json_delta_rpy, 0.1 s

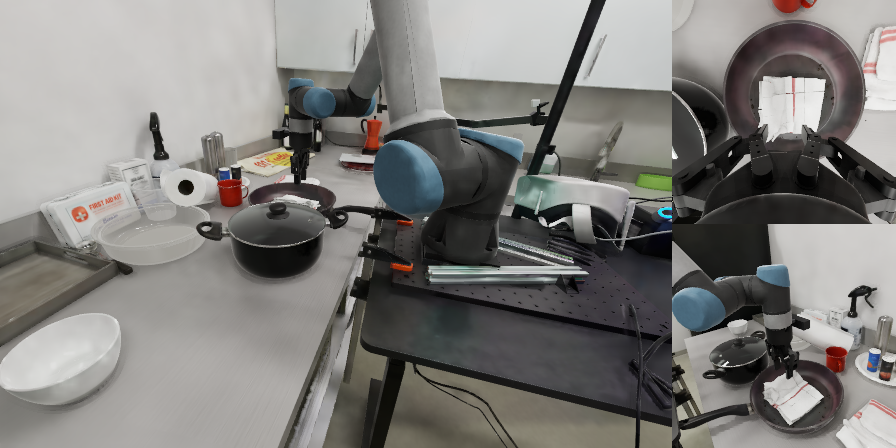R 470 -303 136, 0 1 -100, 5 -100 -1, 52. Camera 140 558 444, 20 -87 -46, -97 -25 6

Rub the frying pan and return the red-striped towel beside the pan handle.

{"arm": {"position": {"x": 0.8, "y": 4.6, "z": 0.6}, "rotation": {"roll": -0.8, "pitch": -0.2, "yaw": -0.7}, "grip": 1.00}}
